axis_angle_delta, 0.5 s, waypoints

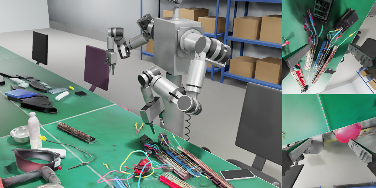R 299 -434 261, 0 2 -100, 1 -100 -2, 78. L 250 339 152, -30 2 -95, -82 -52 24, 78. Camera 859 1738 899, -32 -88 -34, -94 34 0

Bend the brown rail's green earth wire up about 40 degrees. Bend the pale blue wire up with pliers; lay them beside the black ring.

right position: 0.5 0.3 -0.4; rotation: 0.54 -0.57 -0.62 0.9
left position: -8.5 -6.2 -3.0; rotation: -0.36 0.23 -0.91 34.1
